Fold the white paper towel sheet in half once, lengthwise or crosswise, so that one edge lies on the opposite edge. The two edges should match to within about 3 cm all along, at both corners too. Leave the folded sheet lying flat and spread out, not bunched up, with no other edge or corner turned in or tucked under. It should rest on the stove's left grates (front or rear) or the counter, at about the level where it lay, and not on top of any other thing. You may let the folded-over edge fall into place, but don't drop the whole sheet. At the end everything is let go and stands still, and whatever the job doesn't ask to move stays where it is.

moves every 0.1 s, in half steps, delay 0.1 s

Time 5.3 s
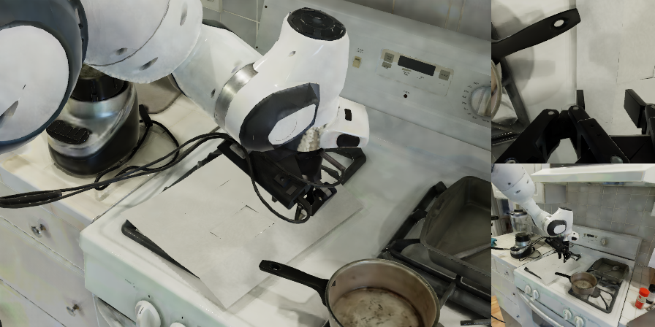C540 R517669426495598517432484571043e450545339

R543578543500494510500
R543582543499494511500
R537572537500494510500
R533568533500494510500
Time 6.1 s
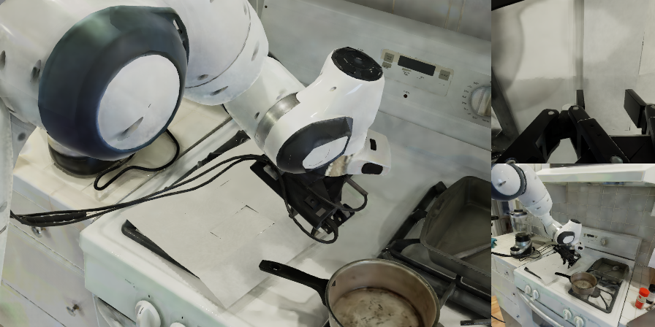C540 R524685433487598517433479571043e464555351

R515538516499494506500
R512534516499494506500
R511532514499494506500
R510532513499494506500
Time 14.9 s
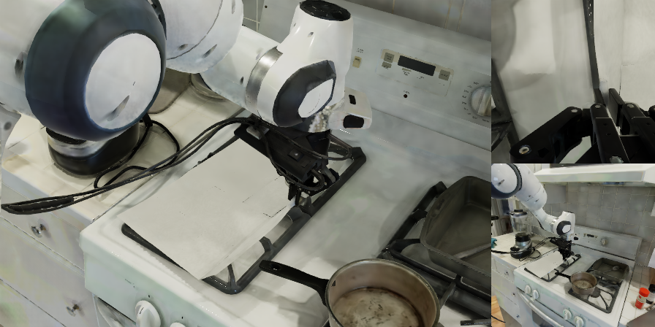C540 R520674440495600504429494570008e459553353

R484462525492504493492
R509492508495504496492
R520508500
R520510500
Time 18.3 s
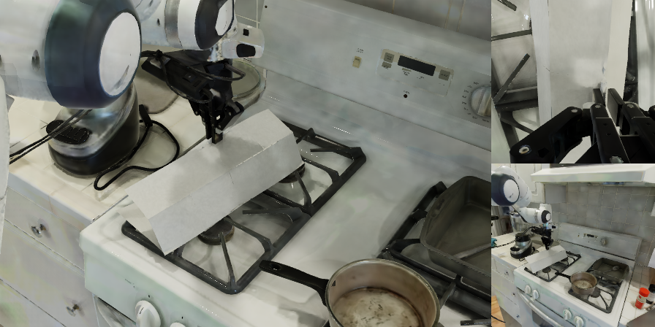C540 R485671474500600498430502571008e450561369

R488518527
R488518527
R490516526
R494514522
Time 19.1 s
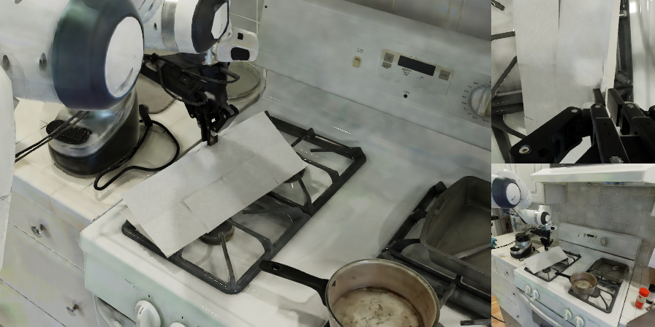C540 R483674476500600497430502571008e451563372

R498506514
R499506508
R501504504
hold
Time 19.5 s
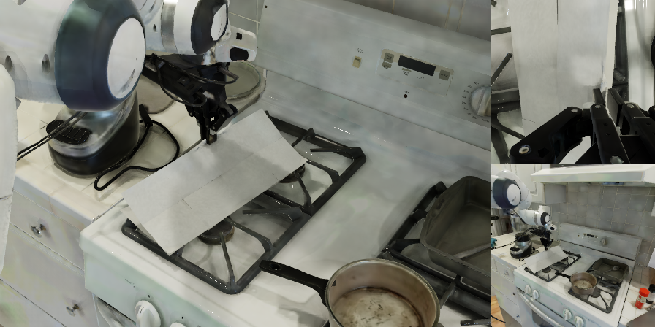C540 R483674478500600499430501571008e451563372

hold
hold
hold
R499498498500498500531
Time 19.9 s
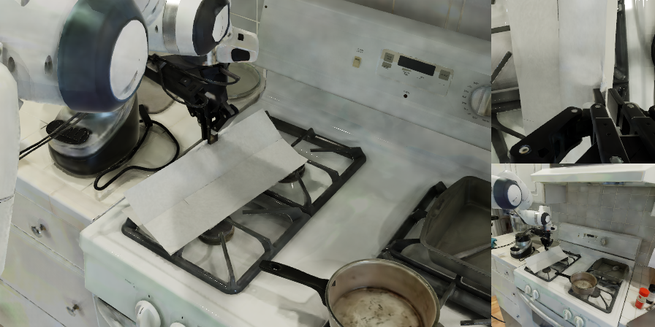C540 R483674478500600499430500571008e451564372

R499498498500498500531
R499498498500500500528
R500498497500500500519
R500498497500500500509
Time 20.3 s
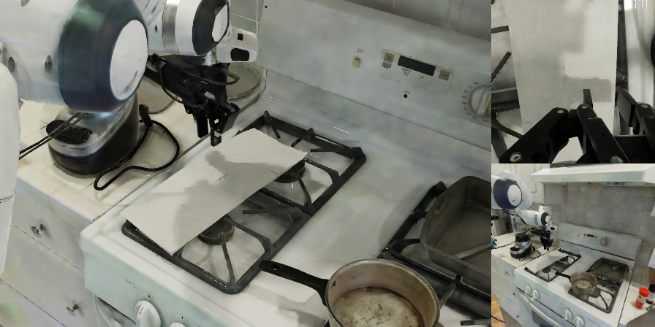C540 R483674478500600499430500571034e451564372

hold
hold
hold
hold
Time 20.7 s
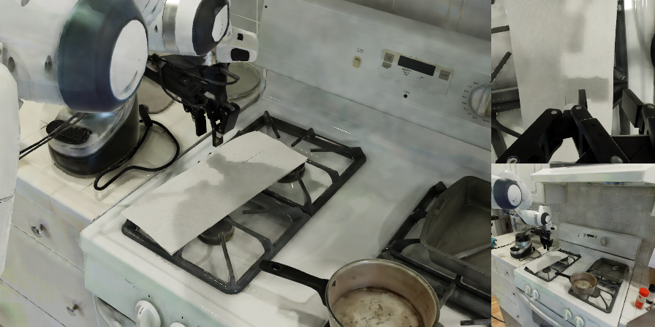C540 R483674478500600499430500571039e451564372

hold
hold
hold
R484470472505500496540
R468442446508500491540
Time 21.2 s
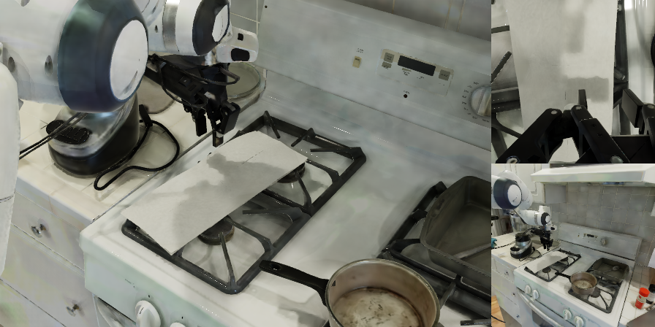C540 R483674478500600500430500571040e451563371

R453416420513500487540
R442398399513500485534
R435392386515500483525
R434396379514502482515
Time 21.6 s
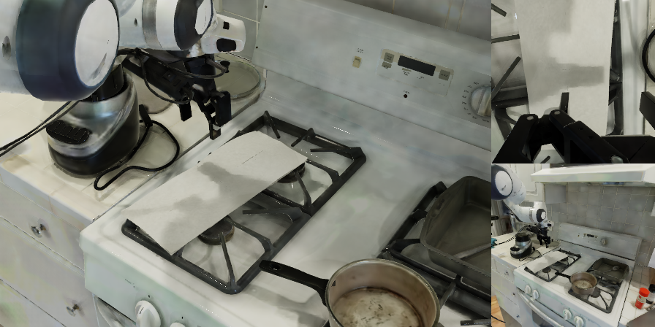C540 R479664472505600506429499571075e446554361

R437400377515502483506
R438404378515502483500
R441406381515502483500
R443406385517502482500
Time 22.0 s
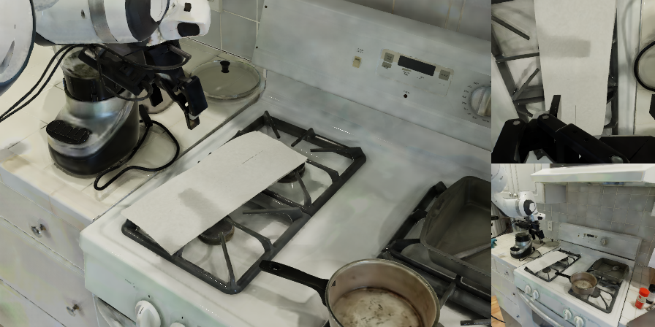C540 R470649458512598513429500570086e436543341

R445406386513502487500
R443406387511502491500
R461434414506502495500
R475462438
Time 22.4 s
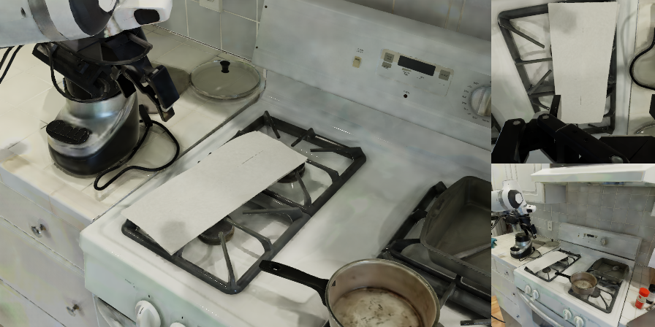C540 R462633444520596520429500570086e427539320

R483488462
R490502480498504504500
R490506487496504505500
R489502493496502505500
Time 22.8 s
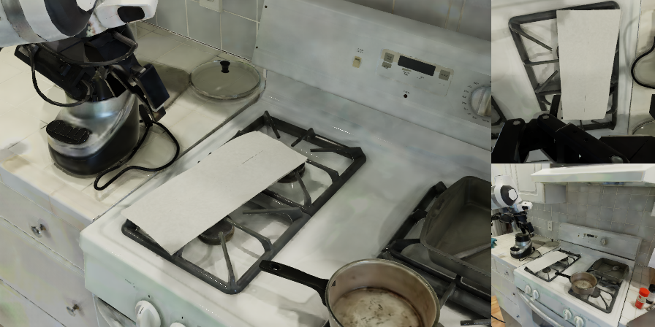C540 R461632439521596520429501571086e424539313

R492498496
R493494501
R497494502
R500492503
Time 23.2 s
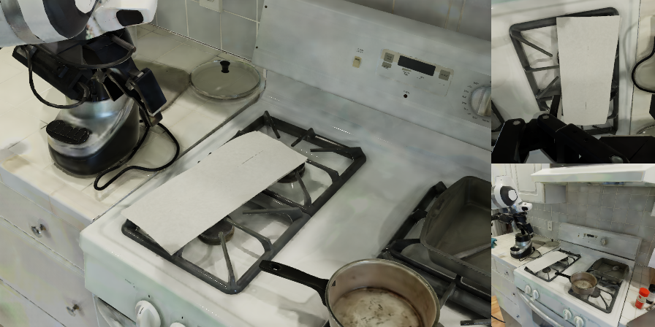C540 R460632439519596519430500571086e424539313

R502494503
R502496503
hold
hold
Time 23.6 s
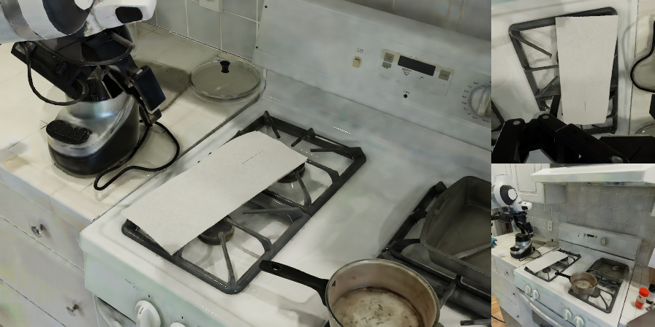C540 R460631439519596519430500571086e424539313

hold
hold
hold
hold
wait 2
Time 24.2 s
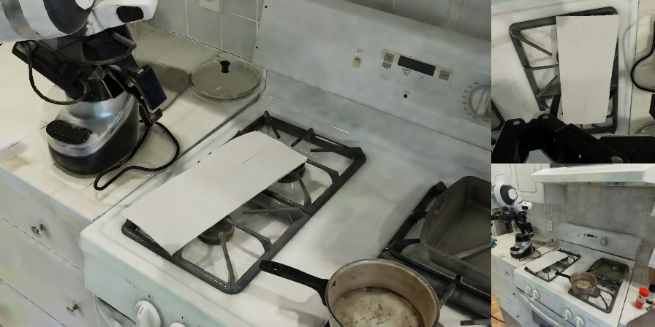C540 R460631439519596519429500571086e424539313

hold
hold
hold
hold
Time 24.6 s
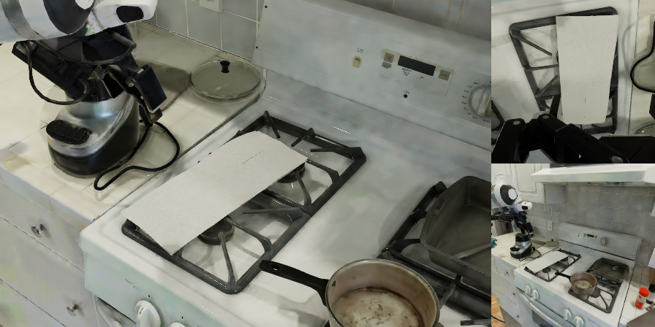C540 R460631439519596519429500571086e424539313

hold
hold
hold
hold
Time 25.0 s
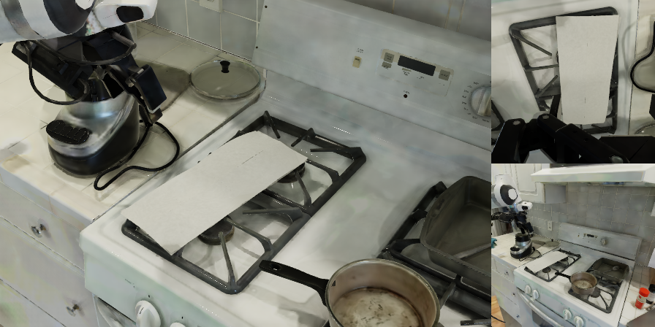C540 R460631439519596519429500571086e424539313

done
